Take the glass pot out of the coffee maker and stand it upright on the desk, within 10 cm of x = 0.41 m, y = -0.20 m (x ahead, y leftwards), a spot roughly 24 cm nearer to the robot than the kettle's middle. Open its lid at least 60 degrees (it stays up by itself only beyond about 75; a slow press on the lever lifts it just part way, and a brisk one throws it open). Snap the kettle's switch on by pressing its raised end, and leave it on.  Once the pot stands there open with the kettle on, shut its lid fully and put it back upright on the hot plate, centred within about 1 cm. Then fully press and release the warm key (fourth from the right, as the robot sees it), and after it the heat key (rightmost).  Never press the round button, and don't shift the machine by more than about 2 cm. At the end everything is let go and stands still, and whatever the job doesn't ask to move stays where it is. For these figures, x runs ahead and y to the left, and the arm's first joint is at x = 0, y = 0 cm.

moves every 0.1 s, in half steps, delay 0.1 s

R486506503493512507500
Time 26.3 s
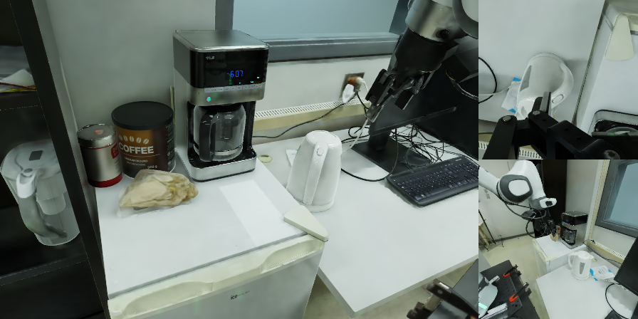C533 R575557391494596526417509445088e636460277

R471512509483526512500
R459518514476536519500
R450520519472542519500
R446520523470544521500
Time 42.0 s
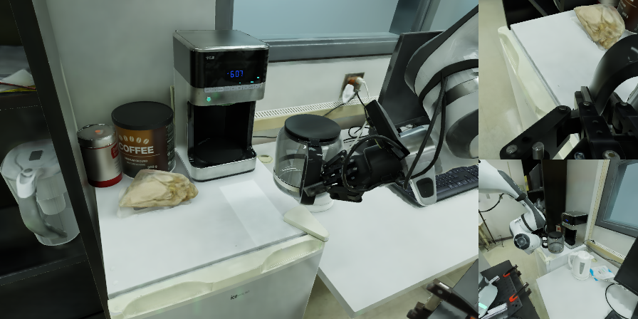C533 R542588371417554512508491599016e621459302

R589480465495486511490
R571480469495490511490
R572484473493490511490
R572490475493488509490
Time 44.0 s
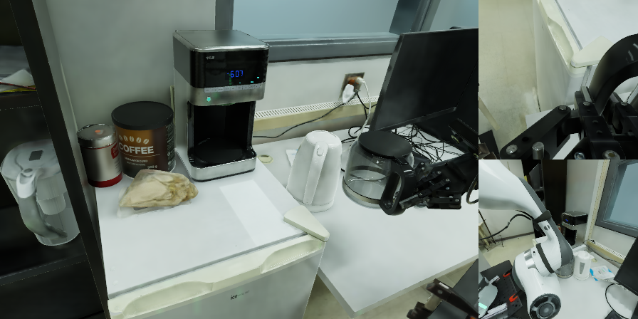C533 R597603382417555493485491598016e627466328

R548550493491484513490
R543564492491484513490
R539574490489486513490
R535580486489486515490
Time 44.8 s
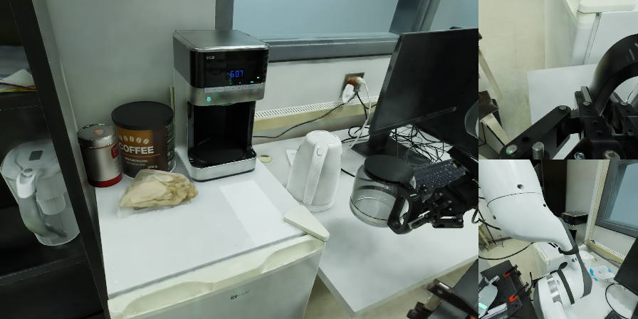C533 R611624387420557484475492597016e627483351

R504550481492492519490
R498546476490494519490
R493538475488496519490
R489530473488498517490
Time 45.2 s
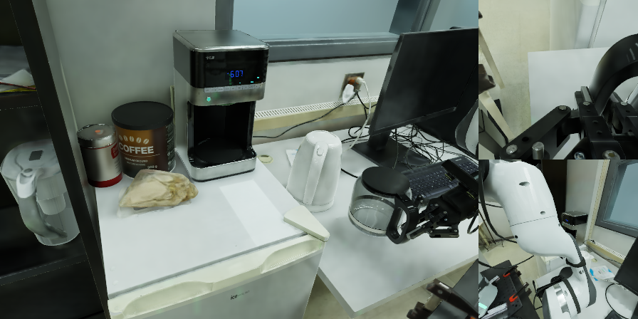C533 R614634389420558481472493596016e628491358

R485518471490500517490
R483512470490500517490
R481506470490502519490
R481504470490502519490
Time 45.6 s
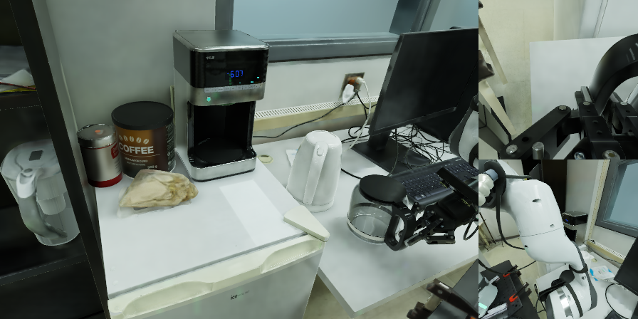C533 R614639389421558479471495595016e628496362

R481504470490502519490
R481506468490504517490
R481510466487504515490
R481510466487504515490
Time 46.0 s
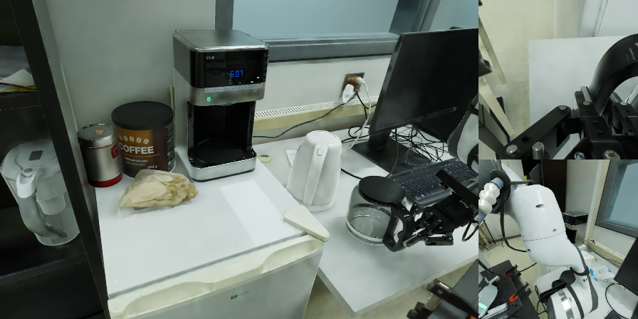C533 R614640389420556479470494595016e629498363

R480510464487504513490
R480508464487504513490
R480506464487504513490
R480506462487504513490
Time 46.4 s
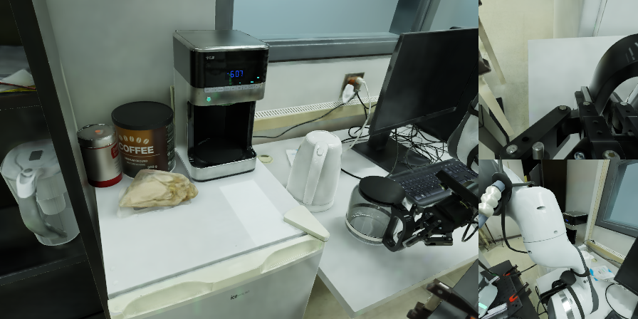C533 R614641390420556479470494595016e630499363

R480506462487504513490
R482506466489504511490
R489504471491502507490
R494502480494500503490
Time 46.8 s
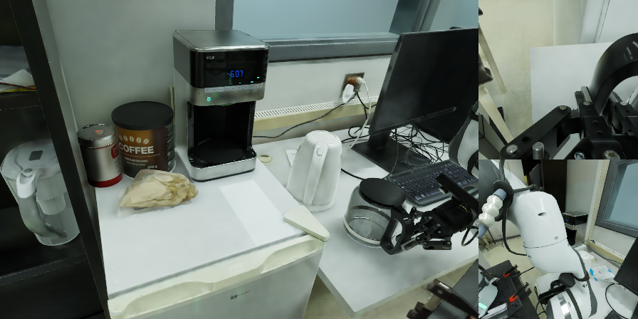C533 R612641387416551479473496596015e631500364

R497500486
R499500490
R499500492
R499500492
R499500492
R499500492
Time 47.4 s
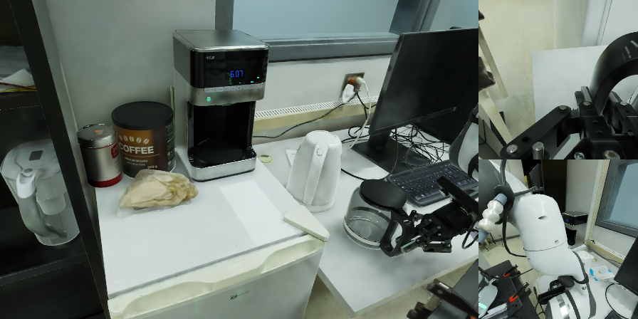C533 R612641386416550478473496596015e631501364

R499500494
R502500496
hold
hold
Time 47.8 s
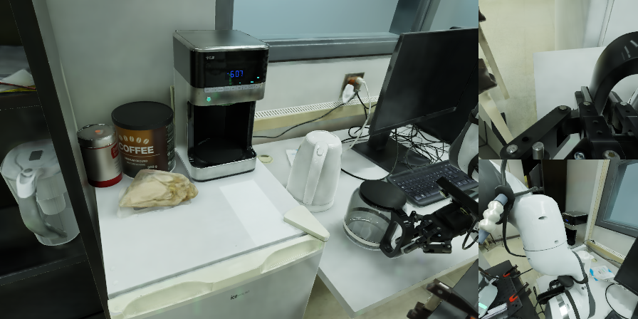C533 R612641385416549477472497596015e631501364

hold
hold
hold
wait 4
R504500502500500498519
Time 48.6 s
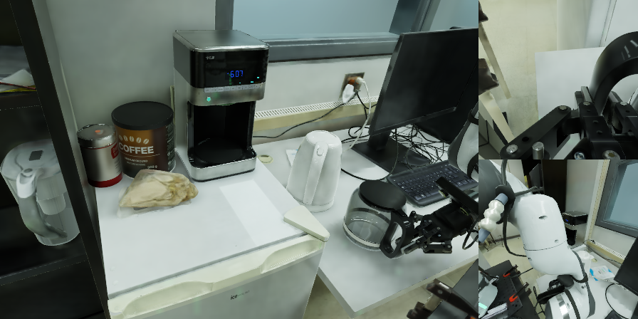C533 R612641385416550477472497596015e631501364

R504500502500500498519
R504500502500502498519
R503500506502502500510
R501500506
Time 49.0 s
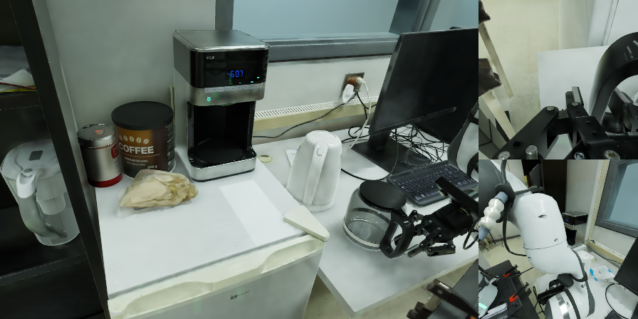C533 R612641384417551476471498596035e631500364

R501500506
R499500506
R499500506
R498500504
R498500504
R498502504
R527492509
R554480515
R558478516
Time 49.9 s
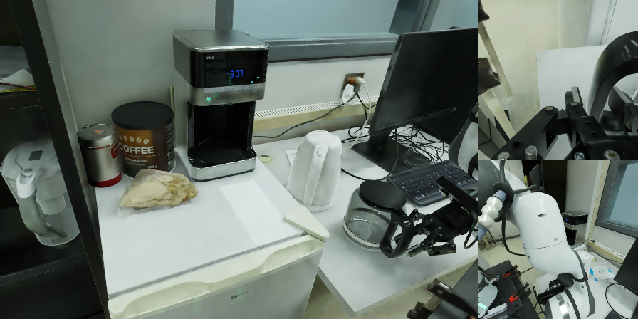C533 R614641385417552477472498596035e632500364

R568466515
R572454515496496502500
R557458508496496502500
R548426513493494491500
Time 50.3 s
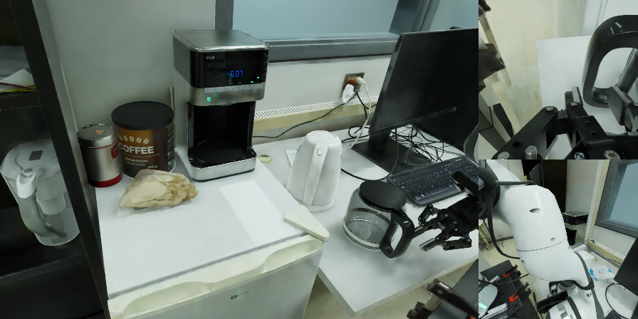C533 R625637389418554480474496596035e634497362

R538396514490492479500
R526370521487490467500
R515356527486490461500
R487382535487490455507
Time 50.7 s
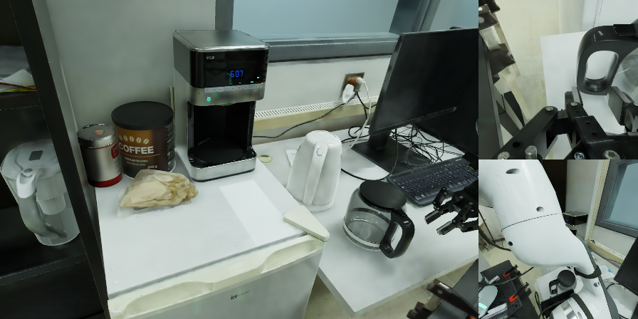C533 R631623393426563475471504595035e632488355

R466416542487490449507
R468458525490492463505
R463484528488492463506
R465498534488494459507
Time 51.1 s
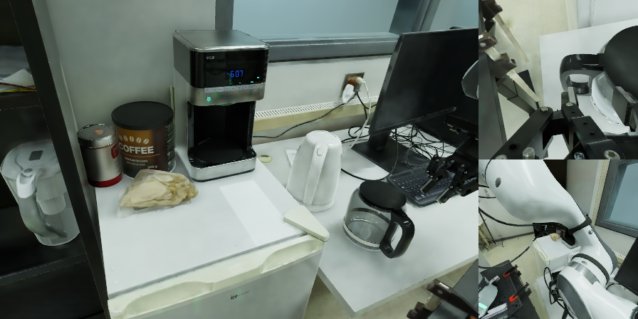C533 R625611401441575470469513594044e624478346

R477502530488494463500
R468496545490492461507
R464492558490492457507
R471494551490492463500
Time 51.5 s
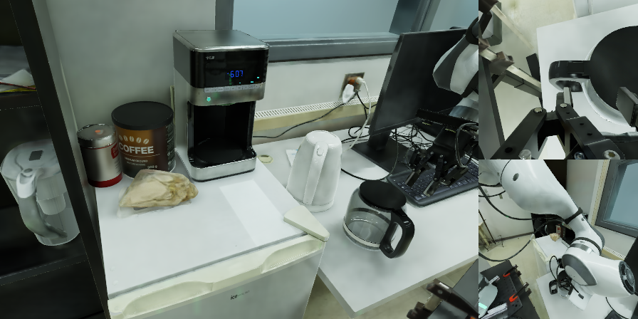C533 R619610407456583466470523593055e618477345

R466494560490492459506
R466498564489492455506
R476506557490492461505
R470510561490492459509
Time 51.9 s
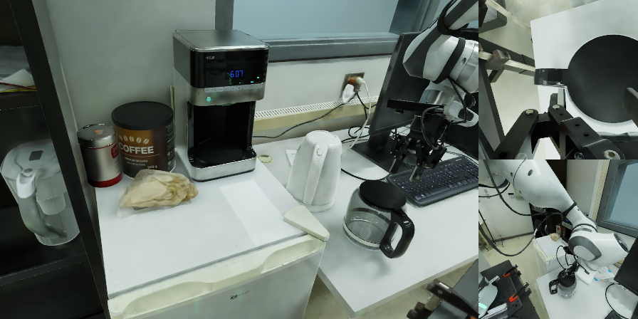C533 R611607415473589463472530591061e611478345

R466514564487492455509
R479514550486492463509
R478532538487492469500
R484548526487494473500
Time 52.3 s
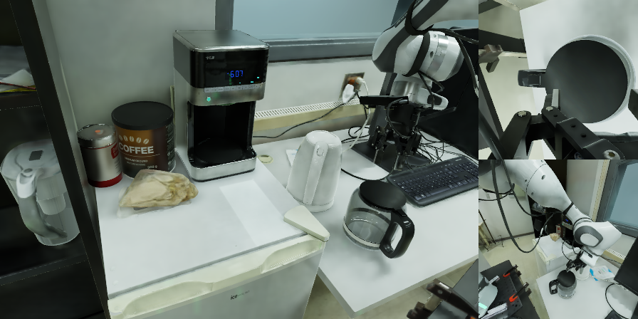C533 R605607423488591461476535590071e605483347

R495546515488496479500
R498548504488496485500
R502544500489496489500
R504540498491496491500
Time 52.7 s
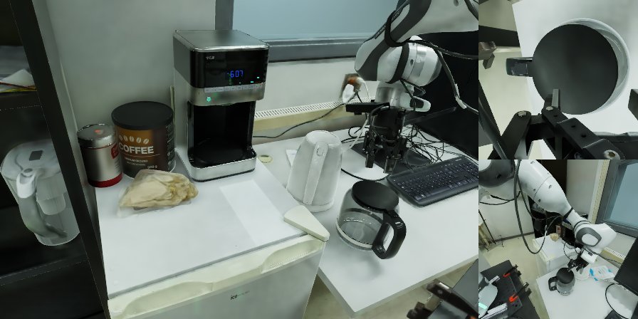C533 R603613424494591459477538589071e601488351

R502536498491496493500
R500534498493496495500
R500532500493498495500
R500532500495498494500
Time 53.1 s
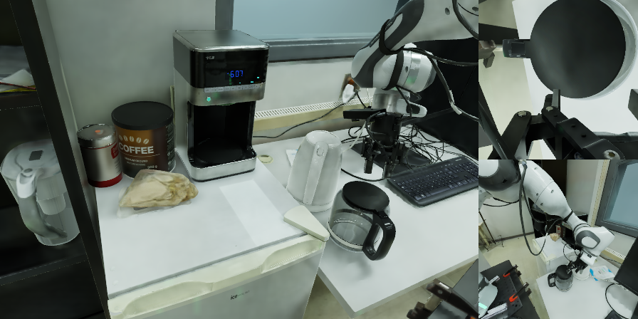C533 R603616423495590457477540589071e600490352

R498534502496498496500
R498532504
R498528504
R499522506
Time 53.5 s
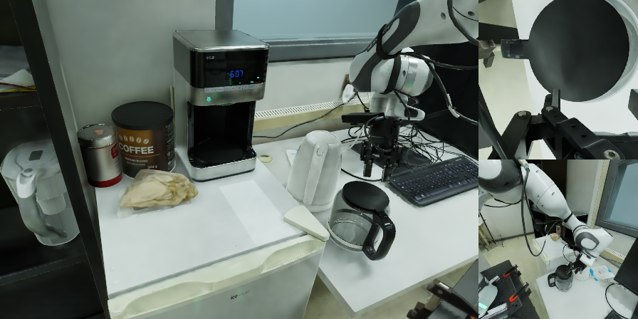C533 R603619422496590457477541588071e599491353

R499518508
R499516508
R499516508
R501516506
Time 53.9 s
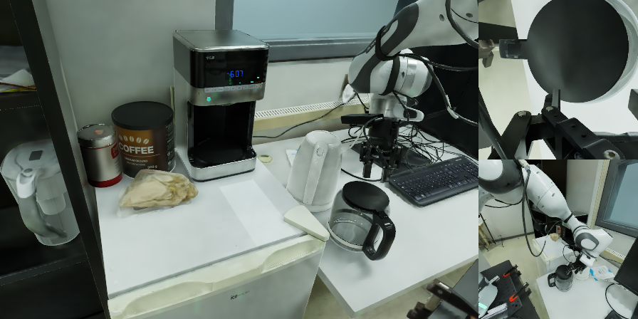C533 R603619423496590457477541588071e599492353

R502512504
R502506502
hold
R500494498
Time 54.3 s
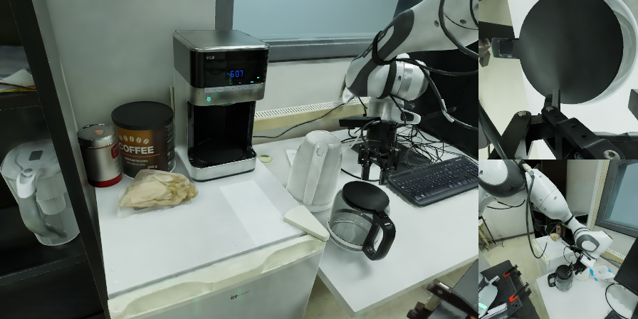C533 R603622424497590456477542588071e599494355

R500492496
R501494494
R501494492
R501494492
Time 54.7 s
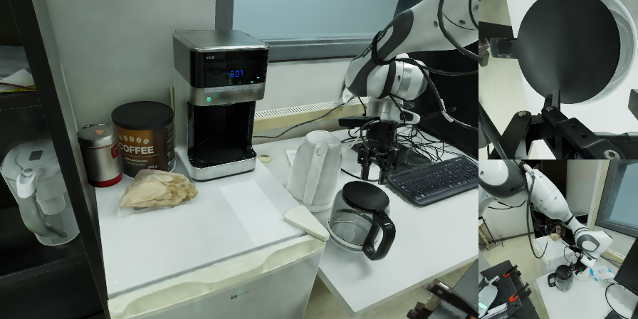C533 R603622424497590456477542588071e599494355

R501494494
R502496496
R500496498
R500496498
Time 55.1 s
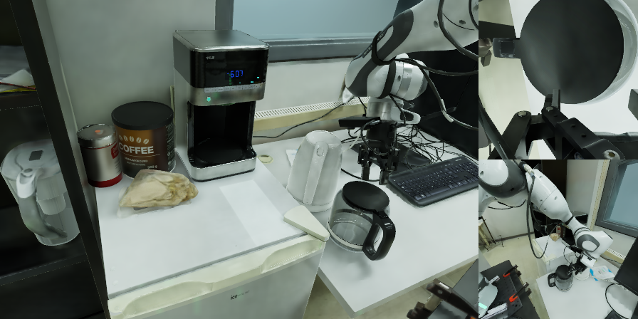C533 R603621423497590456477543587071e599494355

R500496498
R481496494502502500500
R467498491
R457500488500504500500
R465502487
R469504487
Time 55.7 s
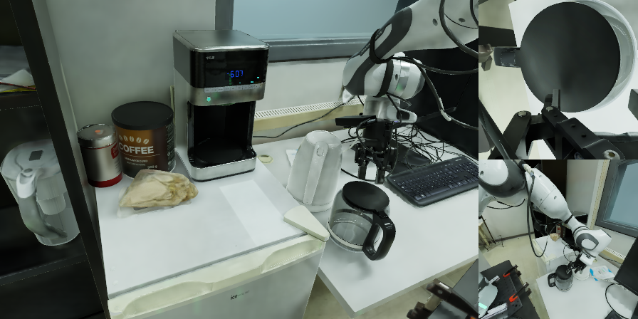C533 R599621423497590456478543588071e599493354

R473504489
R475504488502504500500
R475504488
R473504489
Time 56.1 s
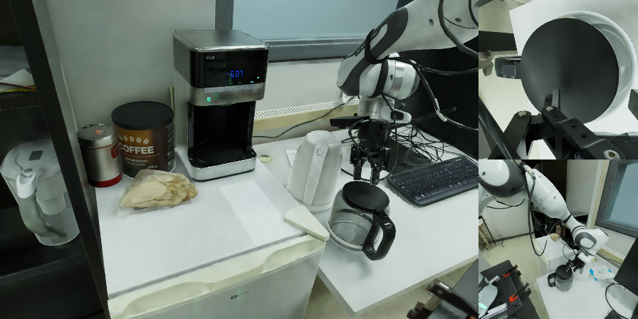C533 R596621422498589455479543588071e597493354

R473504489502504502500
R473504491
R481504492
R485504491
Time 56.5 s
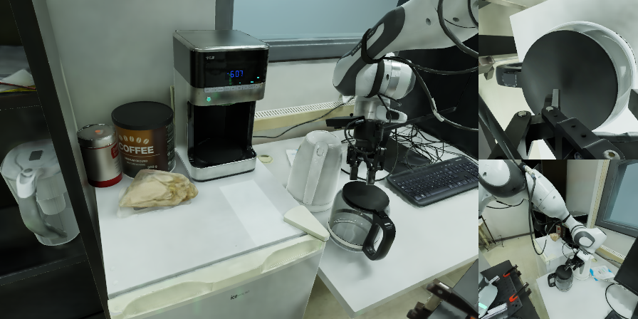C533 R593621422498589455480543588071e597493353

R489506493
R491506493
R491506493
R489506493
R492504497
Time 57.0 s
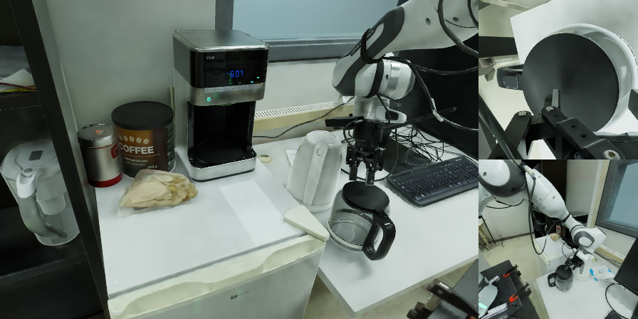C533 R592621421497589455480544588071e596493353

R494504501
R498504502
R500502504
R502502504
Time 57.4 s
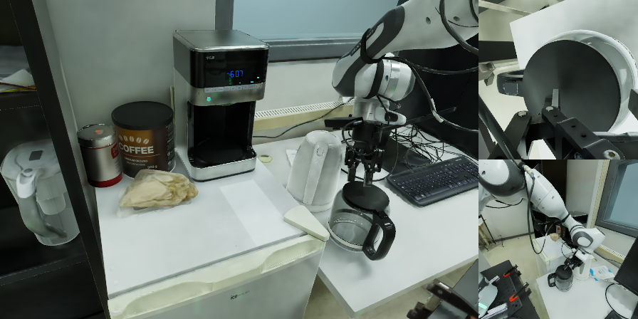C533 R591621420496590456481543588071e596492352

R502500504
hold
hold
hold
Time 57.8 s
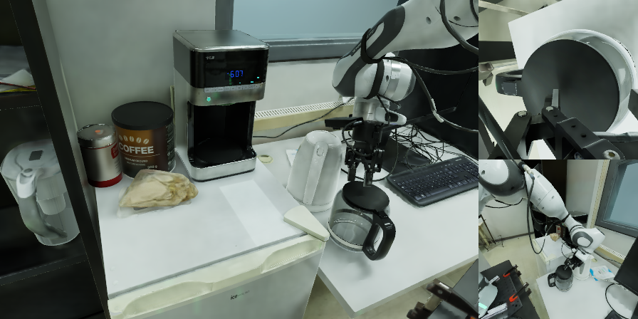C533 R592621421496590456481542589071e596492352

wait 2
R505502489
R508504479
R507502473
R507498471
R505488473
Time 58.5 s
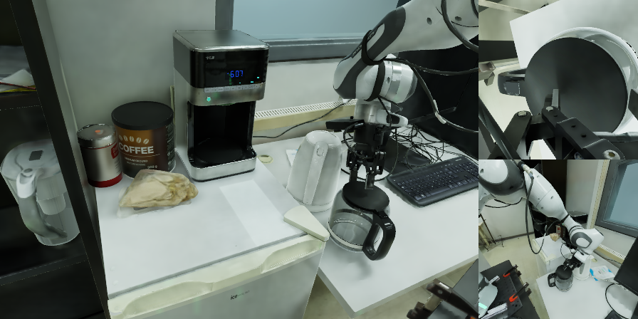C533 R592622419496590457482542589071e596491351

R507484469
R507476467
R507470469
R507462471
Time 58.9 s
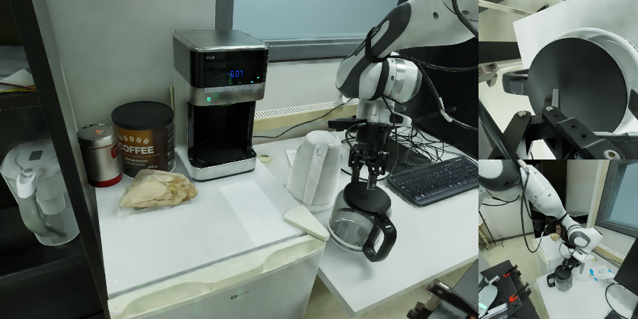C533 R593620416495590457482542589071e597488349

R508454475
R509446473
R511440471
R514434460496496498500
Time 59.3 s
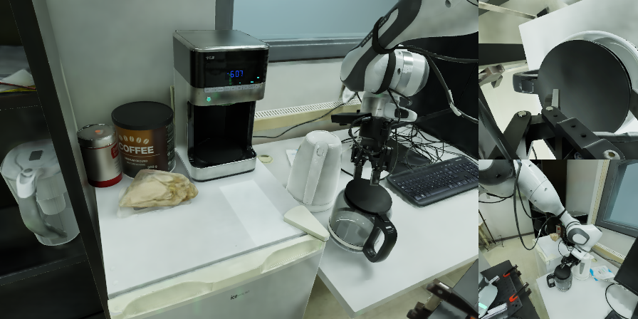C533 R592614415494591459481540590071e598484345

R515430452494498499500
R518428438494498497500
R519426430494498497500
R523424413493498495500
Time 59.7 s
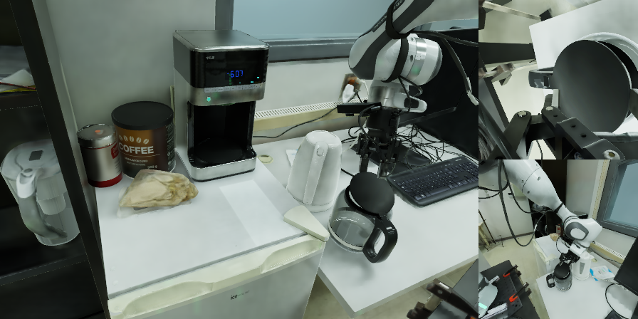C533 R594606410494591459480539590071e602477339

R524424401493500495500
R523436407493500495500
R520450420494500497500
R520464438496500496500
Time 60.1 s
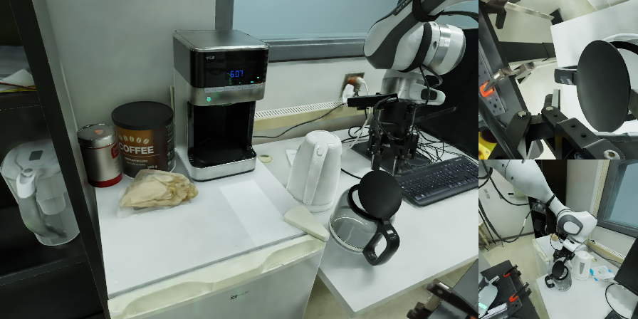C533 R595597399494590458479540589071e607470330

R519472452495502494500
R517478464497502494500
R515482470497500492500
R516482476499500492500
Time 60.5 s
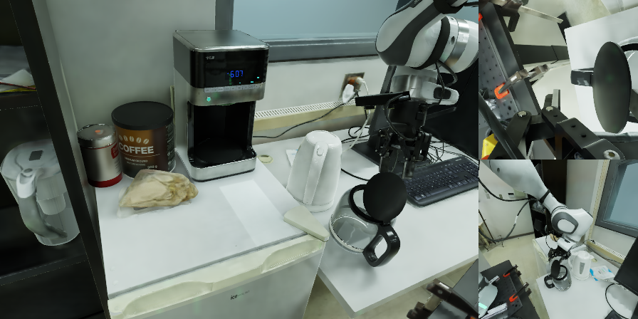C533 R596595393493590457479541589071e611466325

R516482478499500492500
R516482482499500494500
R515484488499500494500
R514486495499500494500
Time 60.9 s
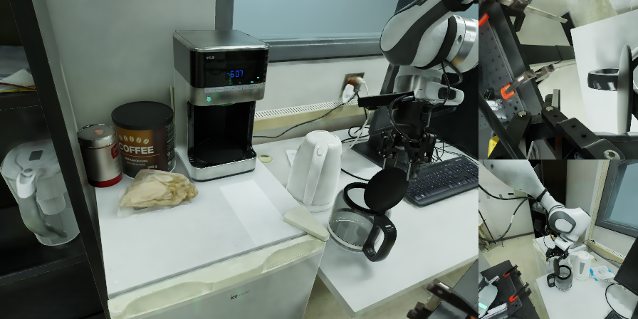C533 R597594391493590456479542588071e613465323

R512488497499500492500
R512488501501500492500
R512488501501500492500
R512488501501500492500
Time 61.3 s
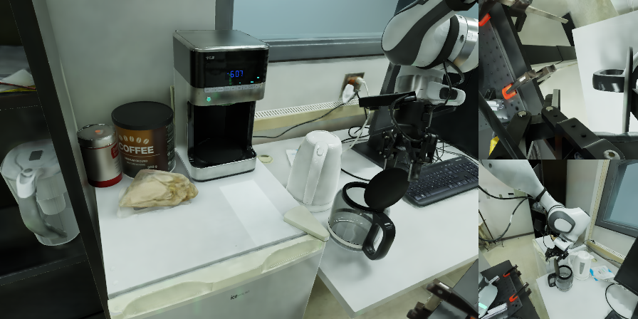C533 R597594390494590456479542588071e613465322

R510490501
R506492499
R504494500
R502498498
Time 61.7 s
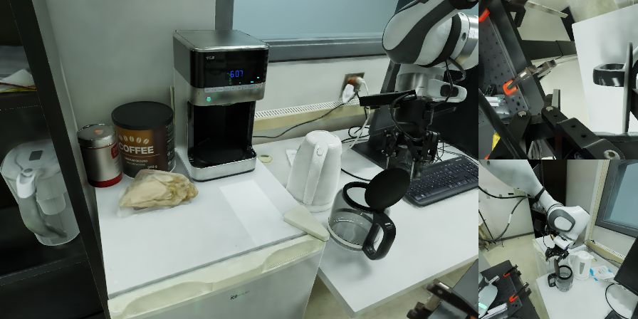C533 R598593391496590457480541589071e614464322

hold
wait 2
R484486520502502502500
R468474541507506505500
R452462561511508507500
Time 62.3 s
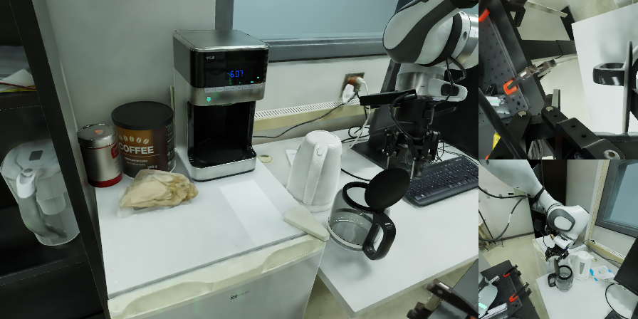C533 R598592392496591458481541589071e614464321

R437466577517510508500
R426478586519512510500
R423492590523512512500
R441504572519510508500
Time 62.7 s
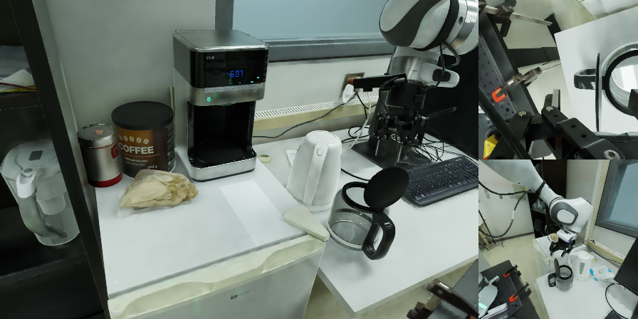C533 R590586401491594466484532593071e614464321

R443516576521510508486
R440526586523512510486
R431530597527514511489
R428534604529516511477
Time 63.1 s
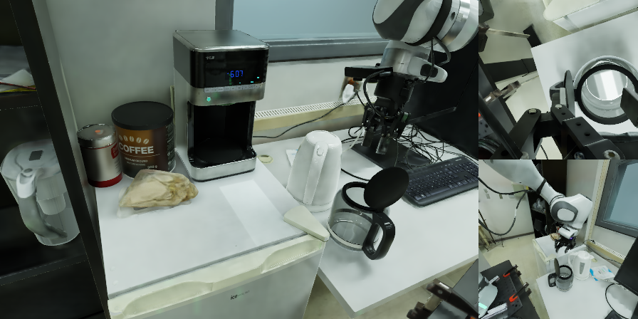C533 R583586410485596477487521597057e612465322

R426536604531516511478
R432536599529516511482
R446532580523512508491
R457536569517508504500
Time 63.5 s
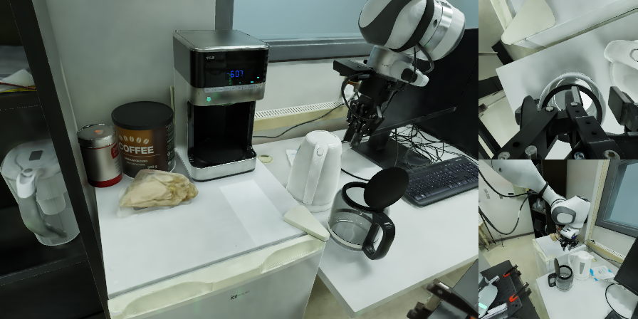C533 R575588420479597490493509599034e609466324

R464540560512506503500
R468542558510504503500
R469544553508504503500
R473542549508502503500
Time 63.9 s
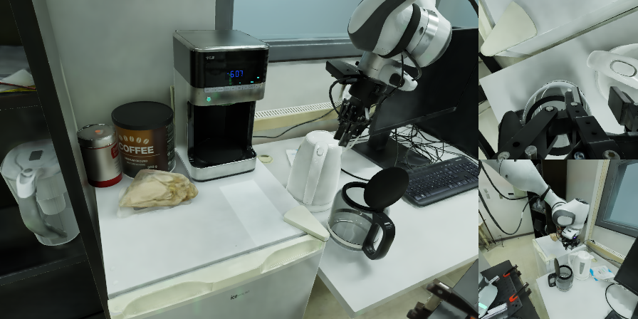C533 R571591425478597495496504600034e606468327

R477538547506502503500
R480534544506500503500
R482532544506500503500
R482532542508500503500
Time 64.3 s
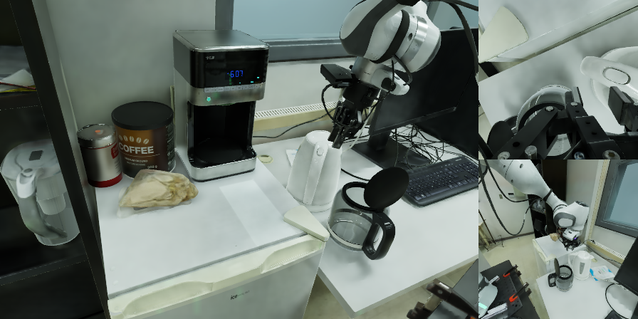C533 R569594427478597496498503600034e603470329

R482532540508500503500
R485530536506498503500
R487526533504498504500
R491522531504498504500
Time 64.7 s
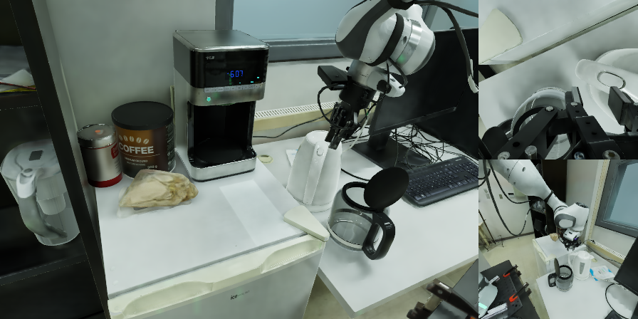C533 R567595429478598497498502600034e602471330

R491522529504498504500
R491520527504498504500
R490520525504498504500
R494520523504498504500
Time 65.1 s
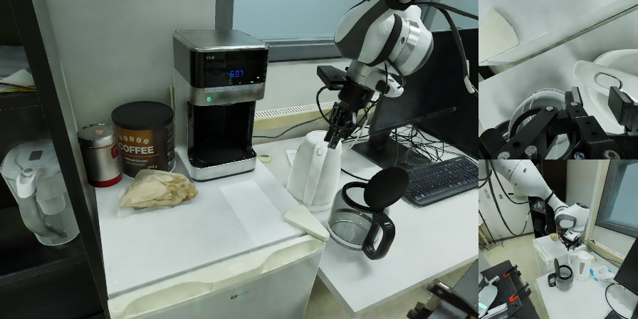C533 R567596430477597498498502600034e601472332

R498516516
R499508510
R498500504
R498496500
